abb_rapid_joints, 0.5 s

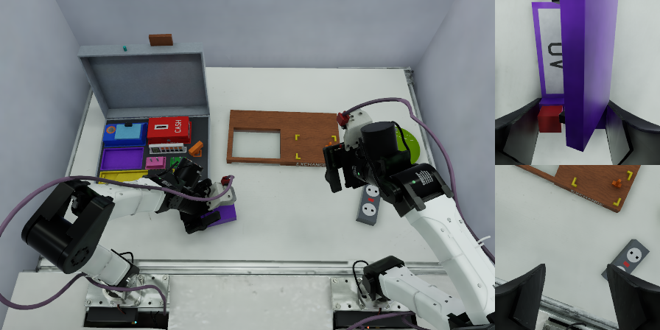R joints 23 53 57 -48 1 1, 236 -209 242, 65 26 -71, 38 -93 1, 67. L joints -32 86 32 -13 19 38, 205 137 18, 13 -46 -88, -96 -28 0, 64. Camera -166 6 976, 49 0 -87, 1 -100 0
T_ROB_R: MoveAbsJ [23.0,53.3,56.9,-48.3,0.8,0.6], vmax, fine, tool0;
T_ROB_R: g_MoveTo 66.6;
T_ROB_L: MoveAbsJ [-32.1,86.4,32.2,-13.4,18.9,37.8], vmax, fine, tool0;
T_ROB_L: g_MoveTo 63.9;

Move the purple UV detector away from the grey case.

T_ROB_R: MoveAbsJ [31.6,52.0,46.8,-34.8,-4.7,-1.1], vmax, fine, tool0;
T_ROB_R: g_MoveTo 0.0;
T_ROB_L: MoveAbsJ [-31.6,86.0,31.9,-13.2,20.2,39.1], vmax, fine, tool0;
T_ROB_L: g_MoveTo 87.8;
